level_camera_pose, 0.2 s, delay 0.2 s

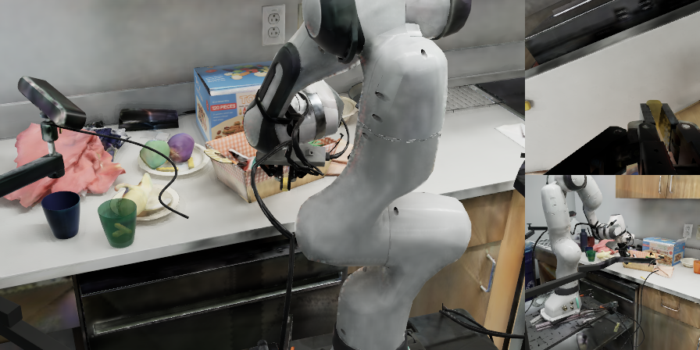R 50 745 1300, -1 96 27, -100 -3 5, 12. Camera 1016, 0 49 87, 100 0 0
R512686575499596527400497505012

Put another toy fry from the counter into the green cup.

R498677561497599515403493522000
